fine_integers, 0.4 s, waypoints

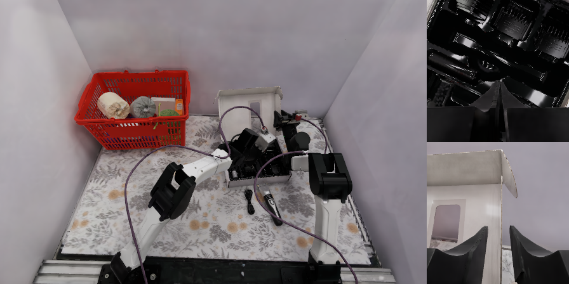R 625 -259 178, 92 18 34, 22 -97 -6, 29. L 437 -151 72, 44 -64 -62, -83 -57 0, 0. Camera -86 41 858, 62 -1 -79, 2 -100 2
62462,-25864,17797,-16823,-1055,-23921,2863,43736,-15094,7246,22253,-11739,10726,0

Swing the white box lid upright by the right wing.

62597,-25469,17109,-17141,-1157,-23386,2930,43644,-14715,6674,22540,-11744,10436,0
